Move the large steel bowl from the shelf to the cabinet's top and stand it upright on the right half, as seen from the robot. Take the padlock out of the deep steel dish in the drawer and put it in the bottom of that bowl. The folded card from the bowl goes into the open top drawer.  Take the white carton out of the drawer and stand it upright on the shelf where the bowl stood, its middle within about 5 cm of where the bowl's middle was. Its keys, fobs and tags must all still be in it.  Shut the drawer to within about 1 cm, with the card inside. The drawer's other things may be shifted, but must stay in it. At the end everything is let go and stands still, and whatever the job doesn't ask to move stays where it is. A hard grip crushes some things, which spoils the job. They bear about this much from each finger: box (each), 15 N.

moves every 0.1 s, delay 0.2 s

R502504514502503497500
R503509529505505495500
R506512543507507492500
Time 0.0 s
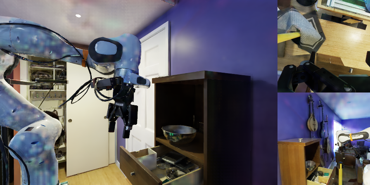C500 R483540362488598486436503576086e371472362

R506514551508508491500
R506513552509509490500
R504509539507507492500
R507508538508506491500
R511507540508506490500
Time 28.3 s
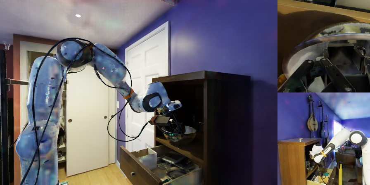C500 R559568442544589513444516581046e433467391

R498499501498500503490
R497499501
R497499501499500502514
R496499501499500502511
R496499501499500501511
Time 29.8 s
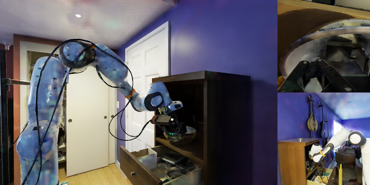C500 R560569443542590511443516581057e434467392

R498499499
R498500499
R498500499
R498501499
R498501499
R498501499
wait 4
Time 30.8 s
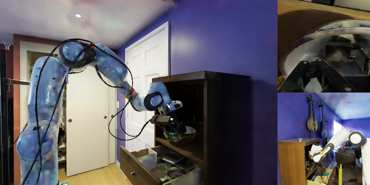C500 R559568443542590511443516581057e434467391

hold
hold
hold
R496487500499496494500
R491475501498493488500
R484461501498490483500
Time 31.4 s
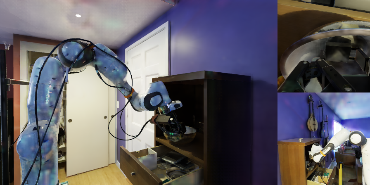C500 R559568443542590511443517581057e432467391

R478453501498488480500
R472454500497485481500
R469458499495482483500
R469470499493480488495
R470479499490478492495
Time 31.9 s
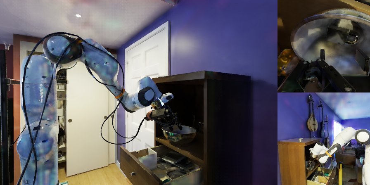C500 R554553444560579515437535569057e422463385

R473490499488476497493
R475497501486475500500
R476502501486475503494
R477504501485476504500
R484503501489482504500
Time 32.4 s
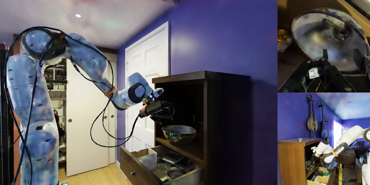C500 R544549444560578519425546548048e412462378

R485502501490484504500
R486502501491484504500
R487502502491484504500
R490501502494488503500
R492500502495489502493
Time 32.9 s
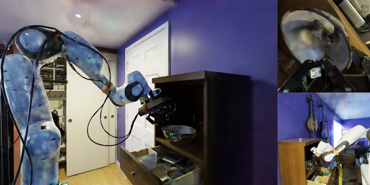C500 R538551444552583519415548524046e410462375

R492500502495489502493
R491500502494489503495
R490500502494488503500
R492499502495490503500
R495498502497492502500
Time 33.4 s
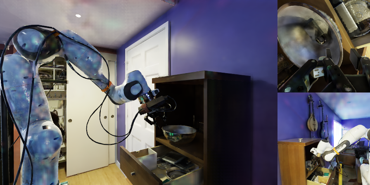C500 R534552444548586517412547510038e409462373

R498498502499495502500
R500497502500496502500
R500497502501497502500
R501497503501497502500
R501497503501497501500
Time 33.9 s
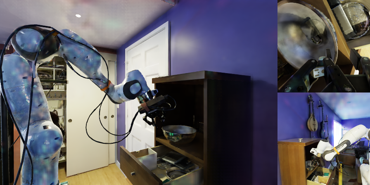C500 R532552444546587516411546503038e408462373

R501497503
R502497502
R502498502
R503498501
R502499501
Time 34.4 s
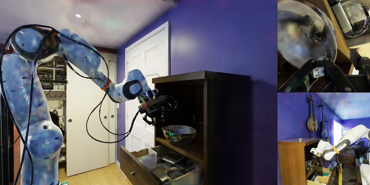C500 R532552444545587519411545502038e408462372

R502500500
hold
hold
hold
hold
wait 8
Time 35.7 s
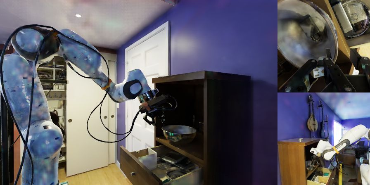C500 R533552444545588518411545501038e409462373

hold
R506507502
R511514504
R512515505
R513517507
R513516508
R511514507
R509509506
R507507505
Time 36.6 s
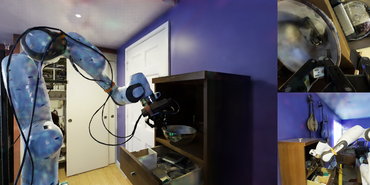C500 R536557445544588517410545502038e413462376

R506506505
R506506505
R506507505
R506508505
R505506505
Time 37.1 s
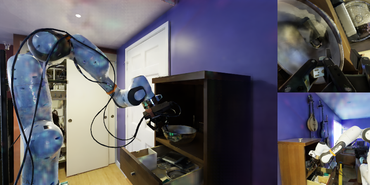C500 R538560446544588517410545502038e416462379

R504504505
R503501504
R502499504501499499462
R502499503501499499462
R501499503501499499464
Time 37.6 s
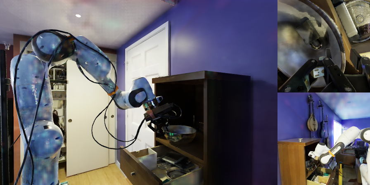C500 R539562446544588517410544502037e418462381

R501500502501499499474
R501500501501499499482
R501499501501500499490
R500497501501500499490
R499496501501500499490
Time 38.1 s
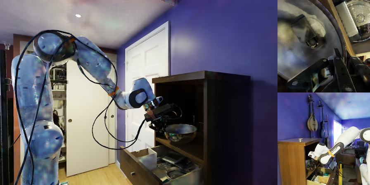C500 R539563447544588518410545501009e418463381

R499496500
R499496500
R498497500
R498497499
R498498499
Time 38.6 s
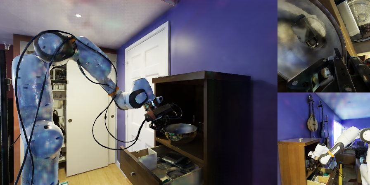C500 R540563447545588518411545501009e418463381

R498498499
R498499499
R498500499
R498501499
R498501499
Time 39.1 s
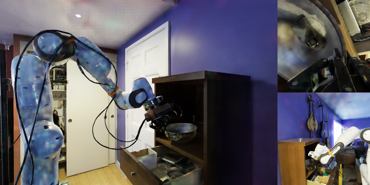C500 R540562447545587519411546501009e418463381

hold
hold
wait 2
R493488495
R486477491
R469465480500500501490
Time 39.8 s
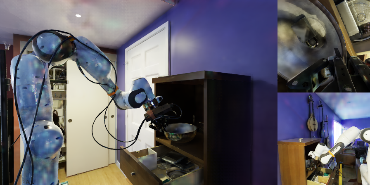C500 R539562447545587519411545501009e417462380

R454458471499500502490
R442456463
R436455458499500502490
R434457455
R434458455499500502490
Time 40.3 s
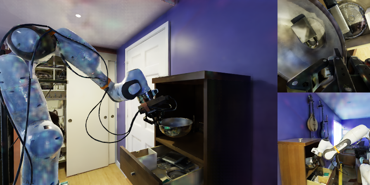C500 R527549439542588520410543502009e402464366

R437456456
R441454457498500501490
R447448460
R452443462
R461436467498499500490
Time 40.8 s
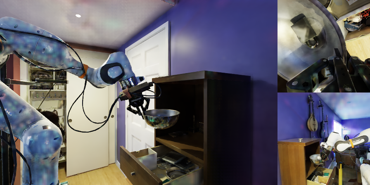C500 R506534427539590520408539503009e381473348

R468430472
R479423478
R487419485
R495416492
R502415497498499502490
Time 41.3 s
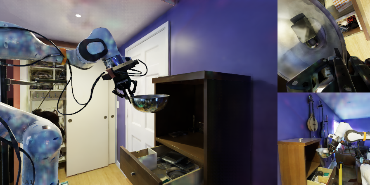C500 R492512415540589520408540503009e369484338

R506415500497499502490
R510415503497499503490
R516415506497499503490
R522415509497499503490
R537421512497499503491
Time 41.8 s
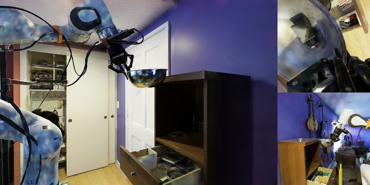C500 R489483410541589521409541503009e372481341

R550427515497499503490
R546449515497499503490
R551467516497499504490
R552479517497499503491
R555483517498499503490
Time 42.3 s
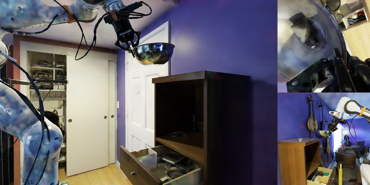C500 R499459410541589520409541503009e386470352

R545486515
R546490516
R549494517
R554496518
R547496516
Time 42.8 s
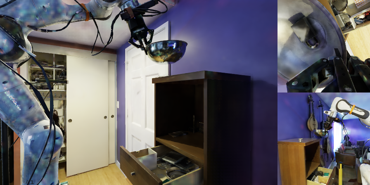C500 R512457412539590519408539503009e397465360

R551497517
R553497519
R558497520
R550496518
R553497518
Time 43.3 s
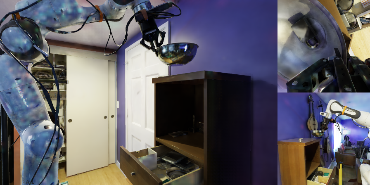C500 R527458415537591519407537503009e408463369

R555498519
R560498519
R552498517498499498490
R550503516497500498491
R545506515497500498491
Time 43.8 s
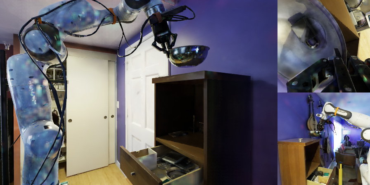C500 R540459417537591521407537503009e418463376

R541507514498499498491
R535506511498499498490
R528508509498499498490
R522509508498500498490
R517510508
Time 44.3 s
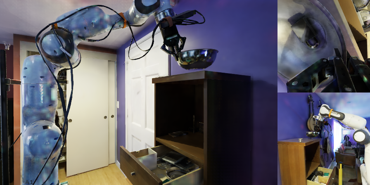C500 R550462420537591520407537502009e426464383

R514510508
R512512507
R511513507
R509514506
R507514506
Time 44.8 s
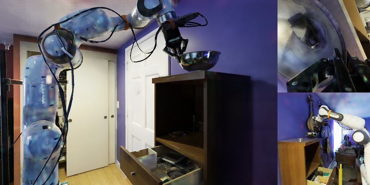C500 R553464420537591519407537502009e428464384

R506511506
R505508506
R504505507498499498491
R504504507498499498491
R505504507498499498527
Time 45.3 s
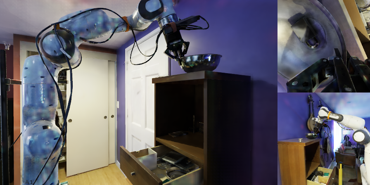C500 R554467420537591520407537503009e427464383

R504504506498499498527
R504503503499500499526
R501506501499500501518
R500506499499500502509
R500505498
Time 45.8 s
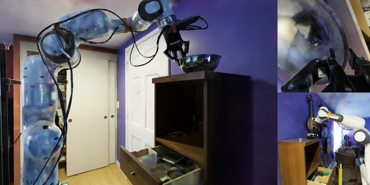C500 R555467422540590519408540501035e426464383

R500504498
R500502498
R500501498
hold
hold
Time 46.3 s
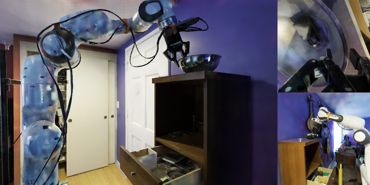C500 R555468422539590519408539501036e426464383

hold
hold
hold
hold
R501499501
R501498501
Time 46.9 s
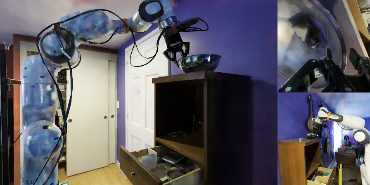C500 R555469421538591519408538501036e426464383

R501498501
hold
hold
hold
hold
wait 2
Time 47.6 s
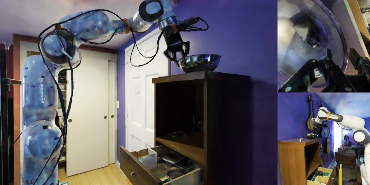C500 R555468422538591518408539501036e427464384

R494487498
R488474495
R475470495504504500500
R465472497507508499500
R464480499508510500500
R455493503510513501500
R448506506512515501500
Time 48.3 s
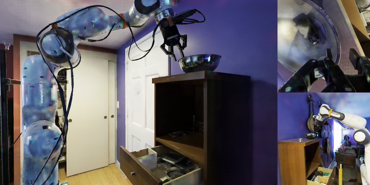C500 R550460419539590519408539505036e425464382

R450514508512515501500
R449521509513516501500
R447527509513517501500
R453528508512515500500
R457536508511516500500
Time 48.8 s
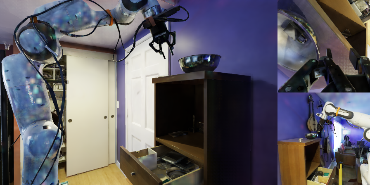C500 R536458420541588522410535525036e412462373

R461543507511516501500
R466546506511516501500
R472551505510515502500
R478555504509515503500
R481558504508514503500
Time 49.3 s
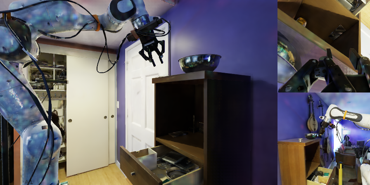C500 R525469422542587526415527545036e398464363

R485546505507511502500
R485546506507511502500
R485547506507511502500
R485552507508512503500
R486543507507510502500
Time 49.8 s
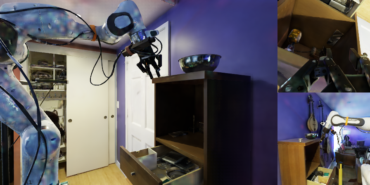C500 R521485422540588526421519558036e390466359

R485544508508510503500
R485545508509511503500
R484550509510512504500
R485542508508510503500
R484544508508510503500
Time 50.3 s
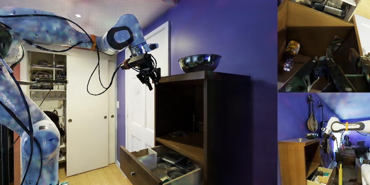C500 R520500422538588527428511568036e387467358

R484545509509511503500
R484550509509512503500
R485542508508510502500
R484543508508510503500
R484544508508510503500
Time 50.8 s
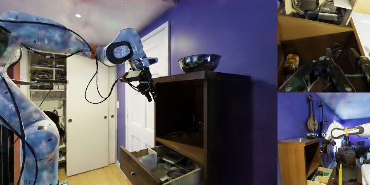C500 R519515423536589529436501576036e385468358

R483549507509511504500
R484541507508509503500
R485543506508508502500
R485544505508508502500
R485550504508508503500
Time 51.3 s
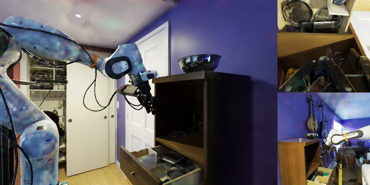C500 R517530423534589531444493582036e384468358

R486542503507507502500
R487543502507506502500
R487545502507505502500
R487551502507504502500
R487542504506502502500
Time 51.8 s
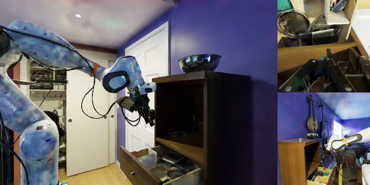C500 R515544423533588534449486585036e385468358

R487544505506501501500
R487542505506500501500
R487543504506499501500
R487540504505499501500
R488530505504499500500
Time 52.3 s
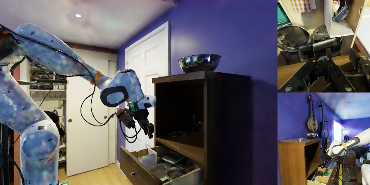C500 R514559422531587537453480586036e389467357

R488525506504499499500
R489521506504499499500
R488520506504499499500
R488519505503499499500
R488517505503499499500
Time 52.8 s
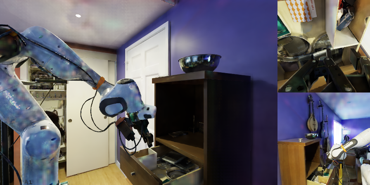C500 R513568421530587540454477586036e394466357

R489516506503499499500
R489515506503499499500
R489515506503499500500
R489513506
R489510506
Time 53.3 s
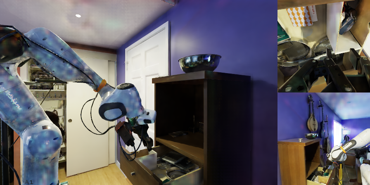C500 R513573421529586541454475585036e397466356

R489507506
R489506506
R489505506
R489505506
R490504505
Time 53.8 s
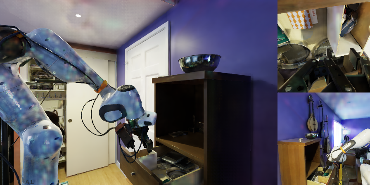C500 R512574421529586541454475585036e398466356

R492502504
R495499502
R497497501
R499497500
R500498500
